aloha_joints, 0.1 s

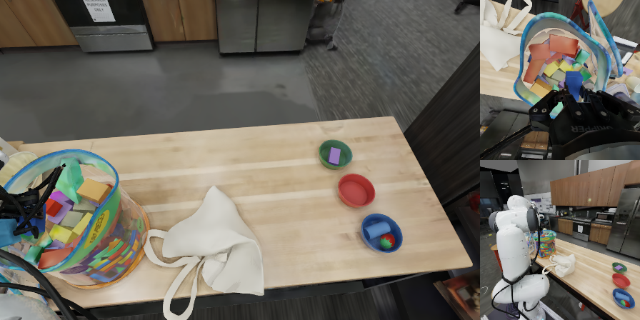R joints 37 9 0 -93 -6 111 35, 536 372 296, 16 1 -99, -5 100 0, 31. Camera 229 -10 826, 51 -14 -85, -27 -96 0
[0.650, 0.159, -0.007, -1.619, -0.109, 1.936, 0.618, 0.35]

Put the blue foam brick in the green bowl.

[0.649, 0.190, -0.002, -1.405, -0.099, 1.738, 0.590, 0.00]
